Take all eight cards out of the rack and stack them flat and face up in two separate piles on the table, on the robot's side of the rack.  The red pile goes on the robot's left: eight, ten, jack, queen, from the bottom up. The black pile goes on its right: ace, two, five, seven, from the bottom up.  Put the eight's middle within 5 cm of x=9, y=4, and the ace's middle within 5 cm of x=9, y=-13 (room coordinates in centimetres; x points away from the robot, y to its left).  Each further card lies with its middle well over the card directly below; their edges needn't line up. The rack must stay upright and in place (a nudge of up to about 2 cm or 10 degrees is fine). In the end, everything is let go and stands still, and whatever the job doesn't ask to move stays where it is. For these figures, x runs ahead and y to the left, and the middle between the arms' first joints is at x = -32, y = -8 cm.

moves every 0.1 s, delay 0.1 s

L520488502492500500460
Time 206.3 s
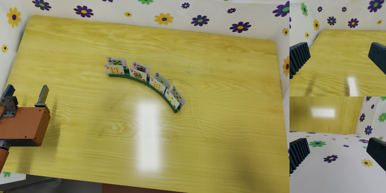C573 R607561275498596529499471596088e553544261 L418634298500536593600502499088e414645164

L540475505483500500460
L549461510484500499460
L549461511484500499460
L550462510484500499471
L550462510484501499483
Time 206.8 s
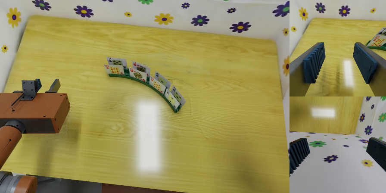C573 R607561275498596529499471596088e553544261 L438623299498565576600502500036e433645202

L529475508491501499494
L509487506
L500498501
hold
L503498502500502501500e500499502
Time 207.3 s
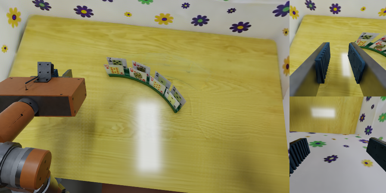C573 R607561275498596529499471596088e553544261 L449616301500573569600501499026e447635224

L514497508500508504500e501496506
L529497514499515508500e501493512
L543496518499522512500e501489519
L553496521499529515500e502485524
L561498521498533518500e503481528
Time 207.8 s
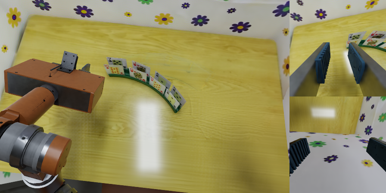C573 R607561275498596529499471596088e553544261 L463615307508575566595515472026e447631230

L565500518497536520500e503476532
L566504513496539521500e503473533
L563508508496541522500e504470533
L558512504495541523500e504467533
L549515500493540522500e504464533
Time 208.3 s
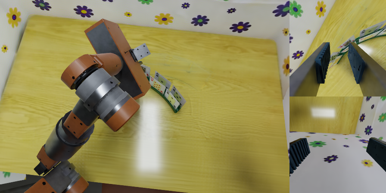C573 R607561275498596529499471596088e553544261 L498619313520585548540538416026e448618246

L539516496492538521500e504462531
L529516495491535519500e503462528
L519515494490532517500e503462525
L510512494490528514500e503463522
L504509495490524512500e503466518
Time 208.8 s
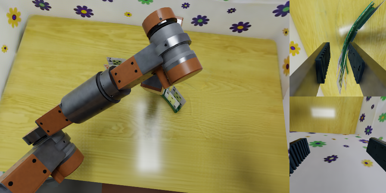C573 R607561275498596529499471596088e553544261 L515629309511597520465522409026e450599260

L500506496491520510500e503468515
L498503497492516507500e502472512
L496501499493512505500e502477509
L496499500495508503500e502482507
L498498500497504502500e501489504
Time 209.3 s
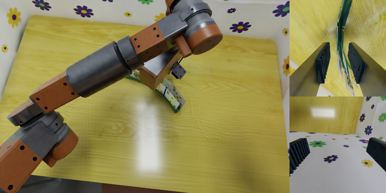C573 R607561275498596529499471596088e553544261 L515633307501600501436502423026e451585267

Le501495502
hold
hold
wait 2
L502506502
L505511503500501500500
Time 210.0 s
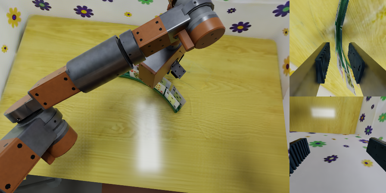C573 R607561275498596529499471596088e553544261 L514633307500600500434499424026e452583268

L504509502e510511492
L502509500500501500491e509515491
L502513497499500499491
L500512499500500500488
L500510501500500500491
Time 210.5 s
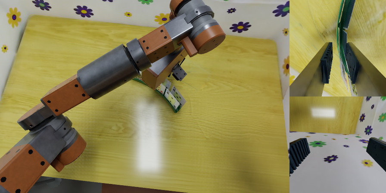C573 R607561275498596529499471596088e553544261 L516638308500600500433500425017e455587265

L501505500500500500486e505506496
L500501500500500500489e505504496
hold
hold
hold
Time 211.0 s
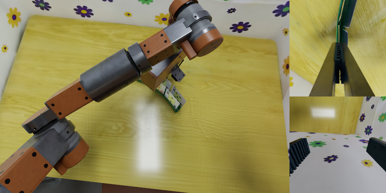C573 R607561275498596529499471596088e553544261 L516640308499600500433500425001e456589264

hold
L500496500
L500492500
L500491500
L500490500
L501490500
L501490500
L500483501
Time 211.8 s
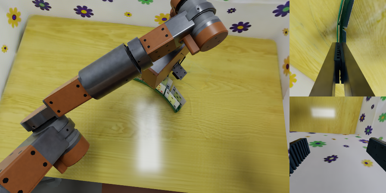C573 R607561275498596529499471596088e553544261 L516635308499600500433500426001e456587265

L500476501e507490501
L501469501e508486502
L502466499
L497471488500491500500
L493478477500483500500
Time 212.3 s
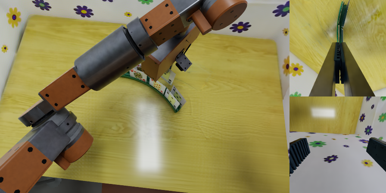C573 R607561275498596529499471596088e553544261 L515621307499600500436499424001e459582266

L492483472500482500500
L493483472500481499500
L494482472500481499500
L493482471500481500500
L497490483500490500500
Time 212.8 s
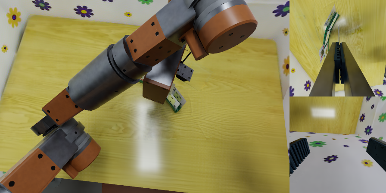C573 R607561275498596529499471596088e553544261 L511611292499600500467500406001e461587263

L501498496e496499502
Le494498504
hold
hold
hold
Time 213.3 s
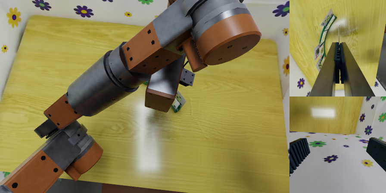C573 R607561275498596529499471596088e553544261 L511609289500600500471499404001e462588262

hold
L501503499499498498500e498504499
L505511497496493495500e497511496
L509521493492487492500e496521491
L512530489489481488500e494530486
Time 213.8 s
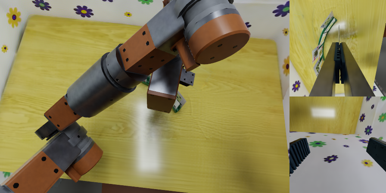C573 R607561275498596529499471596088e553544261 L513612288505600496479497402001e461592260

L515536486485475486500e492538481
L515539485481471486500e492541476
L515540485478468486500e491543471
L513540485476466487500e490544466
L509539485475465489500e490543463
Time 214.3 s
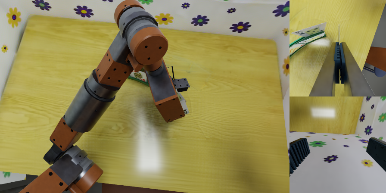C573 R607561275498596529499471596088e553544261 L521631282538589476526465410001e457611249

L506537487474466490500e490540461
L503534489475468492500e491534462
L500531491477471494500e492529464
L498526493480477495500e494523469
L497520494485483497500e496516477
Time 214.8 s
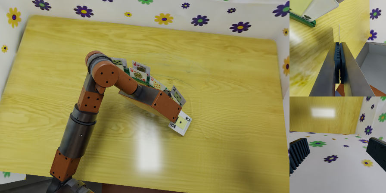C573 R607561275498596529499471596088e553544261 L524648276567569472558428461001e453629231

L498512496491490499500e497509486
L499505498496497499500e499503495
hold
hold
hold
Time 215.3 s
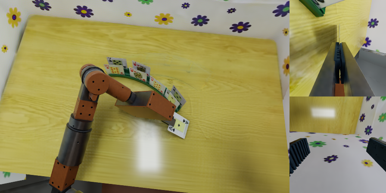C573 R607561275498596529499471596088e553544261 L523652275572564473560423478001e452633225

hold
L500499500500500500524
L500499500500500500524
L498502501500500500517
L495504502
L492502503
